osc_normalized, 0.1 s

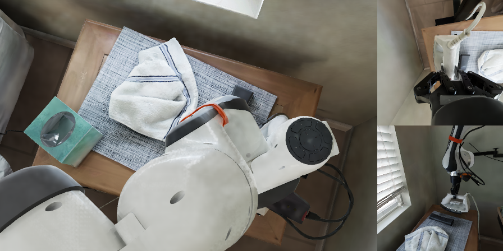R 375 -272 168, 0 0 -100, 16 99 0, 35. Camera 240 -131 1142, 17 5 -98, 28 -96 0

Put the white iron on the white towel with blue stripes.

[0.006, 0.018, 0.005, 0.000, 0.000, 0.000, 0.99]
